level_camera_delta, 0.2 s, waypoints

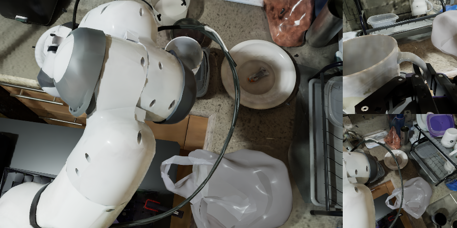R 2 913 349, 94 20 -27, -31 16 -94, 14. Camera 1036, 0 96 28, 100 0 0

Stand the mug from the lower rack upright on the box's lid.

R499500499501500499514
